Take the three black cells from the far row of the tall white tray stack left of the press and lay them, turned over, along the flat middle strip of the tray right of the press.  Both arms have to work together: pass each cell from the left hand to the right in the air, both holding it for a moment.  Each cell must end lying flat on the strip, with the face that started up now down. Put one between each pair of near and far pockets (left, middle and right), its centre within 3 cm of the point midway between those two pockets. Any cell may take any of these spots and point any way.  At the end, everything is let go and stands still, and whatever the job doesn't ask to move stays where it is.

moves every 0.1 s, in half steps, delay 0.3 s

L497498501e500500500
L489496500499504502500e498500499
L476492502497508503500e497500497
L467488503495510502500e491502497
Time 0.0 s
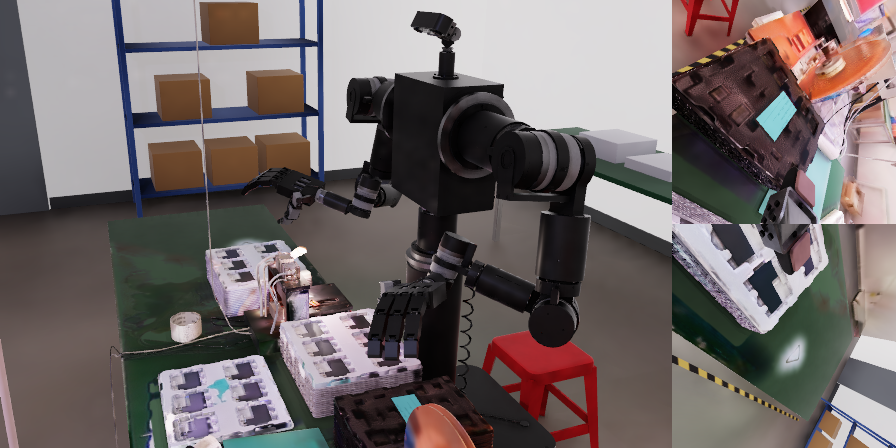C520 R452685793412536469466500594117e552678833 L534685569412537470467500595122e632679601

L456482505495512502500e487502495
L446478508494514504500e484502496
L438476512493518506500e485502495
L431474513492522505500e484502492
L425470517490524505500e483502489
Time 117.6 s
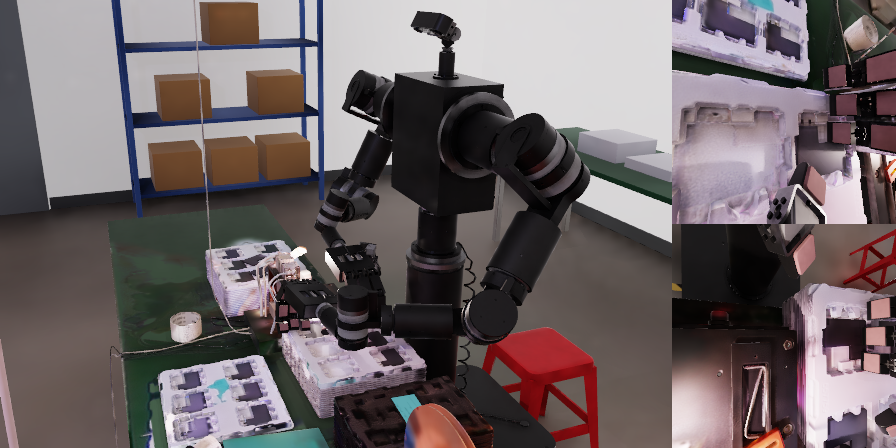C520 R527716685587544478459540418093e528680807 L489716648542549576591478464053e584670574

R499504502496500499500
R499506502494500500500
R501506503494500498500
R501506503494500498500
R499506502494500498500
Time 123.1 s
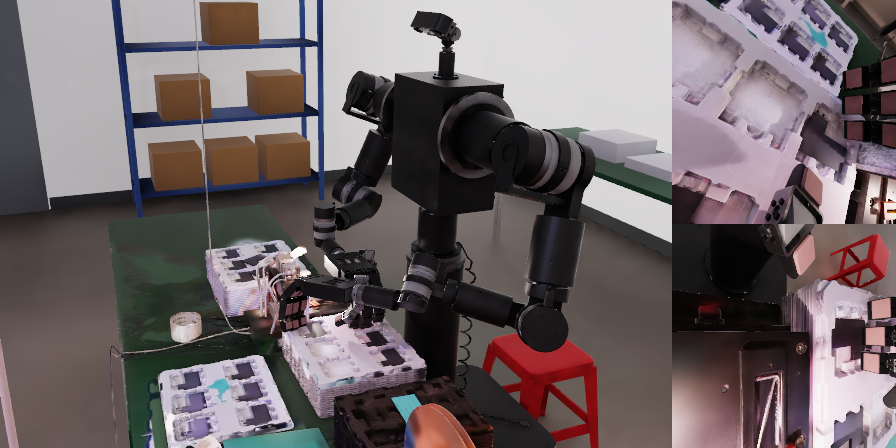C520 R527719686588537471459528413094e530680811 L496712648500557582596476517080e619680590

L500506500
L500506500
L500506500
L500506500
L502504501
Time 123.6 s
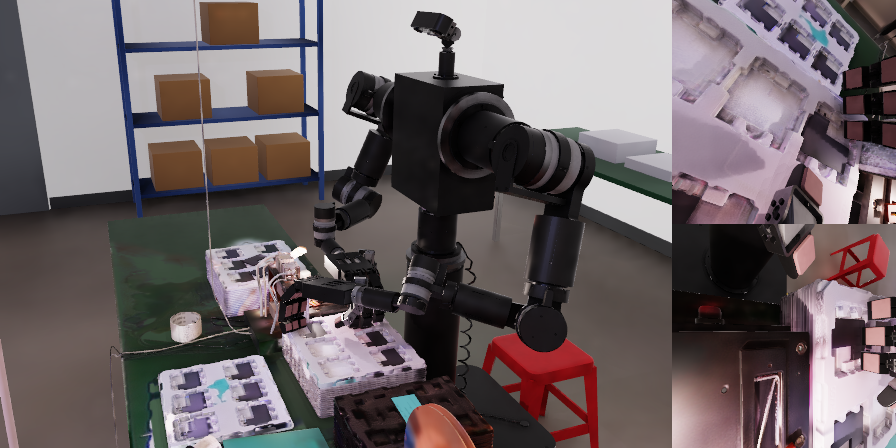C520 R527719686588537471459528413094e530680811 L495714648500557582596476517080e619680590

L502504501
L502504501
L504506499
L503504499
L504504501
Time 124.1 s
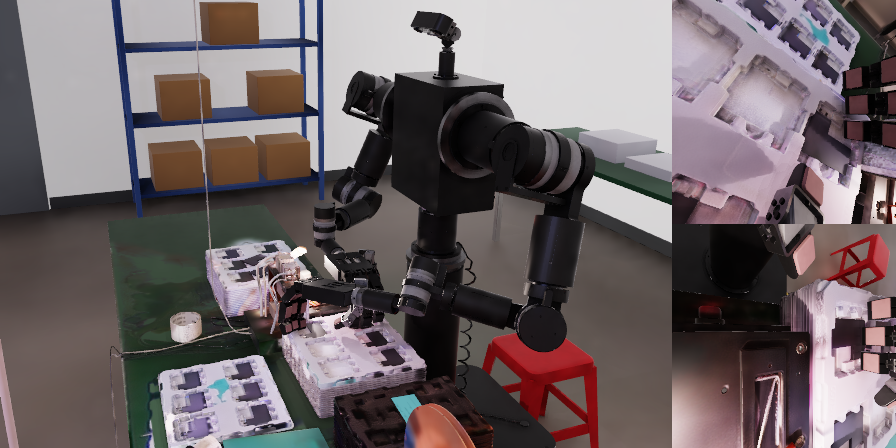C520 R527719686588537471459528413094e531680811 L495714648500557582596476517080e618680589

L506502502
L506502502
L506504502
L506502502
L506502502
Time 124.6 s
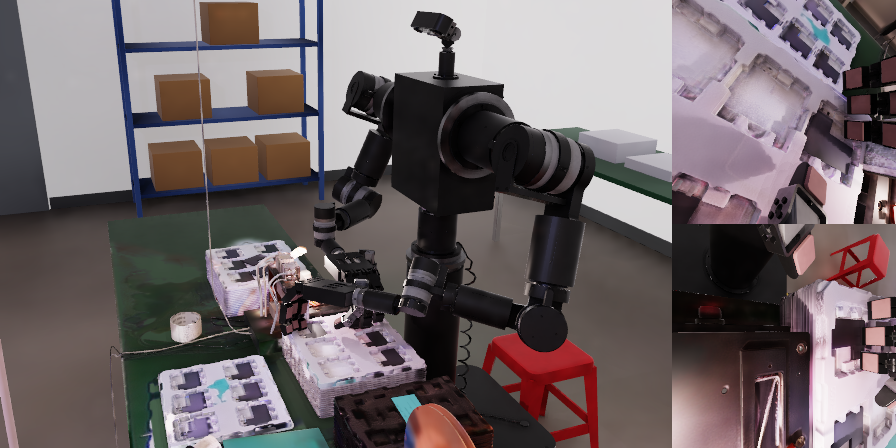C520 R527719686588537471459528413093e531680811 L496715648499558582596476517080e619680589

L504502501
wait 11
R500504500497500503500
R500506500494500504500 L501502503499500502500
R500504500494500504500 L502502501499500504500
R500504500495500507500 L502504501499500504500
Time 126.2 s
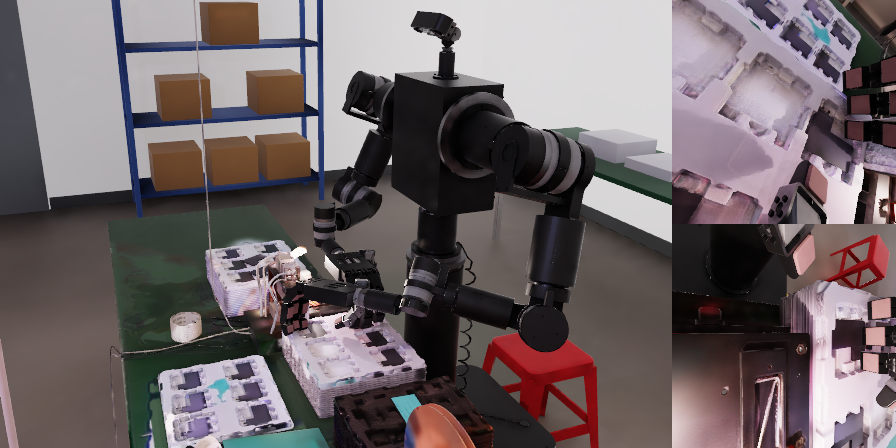C520 R527720686588538471459527413093e531680811 L496715648499557582596476517080e620680589

R502504501495500507500
R502504501496500505500 L500500500497500501500
L502502501494500504500
L504502501493500506500
L504502501494500504500
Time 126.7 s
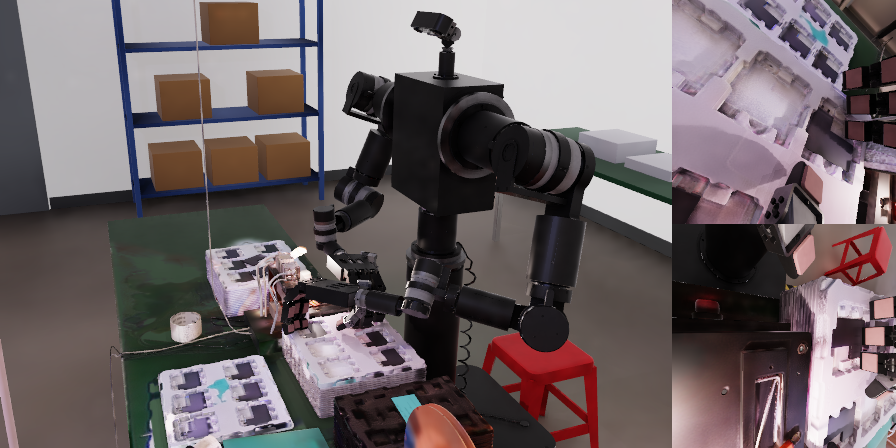C520 R527721686585541468458520412093e532681812 L497715649498559581596479518080e620679588

L506502502
L505502504
L503502503
hold
hold
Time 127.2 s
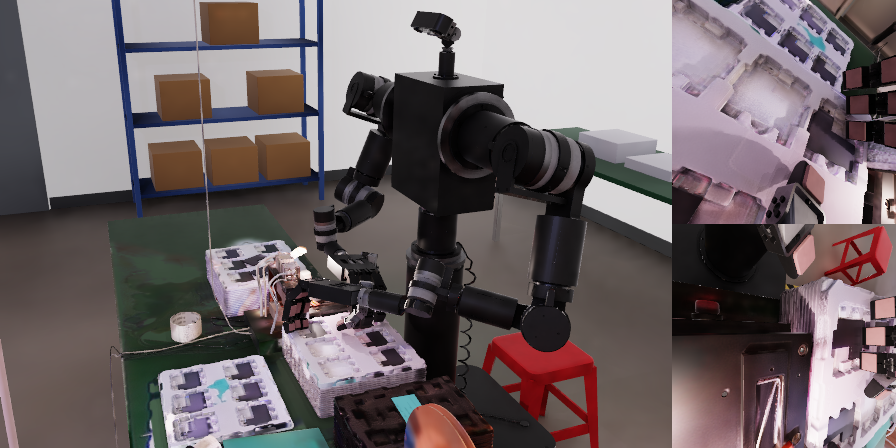C520 R527721686585541468458520412094e533681812 L497716649496562579597483519080e622679588

hold
hold
L504500501
L506500502
L504500501
L503500503
L503500503
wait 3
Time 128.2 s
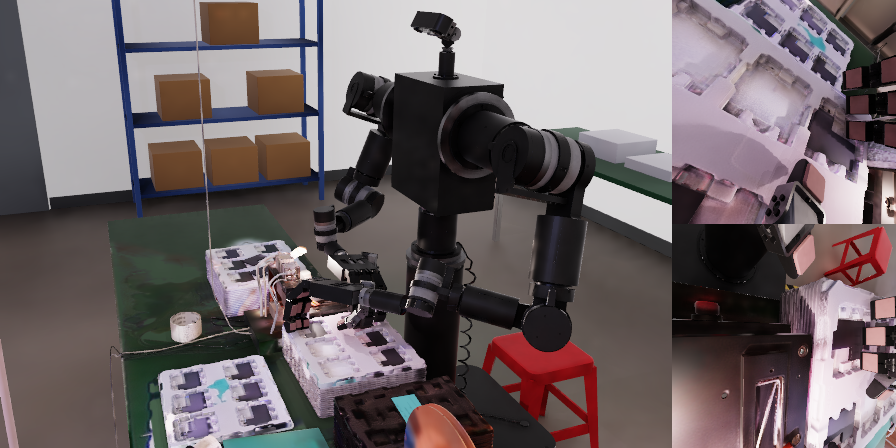C520 R527721686585541469458520411094e533681812 L498715649495562578597484519080e622679589

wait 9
L499500502
L497498501497502501500
L497498501
L498498499
L496500499
L494500498
L496500499499500502500
L496500499
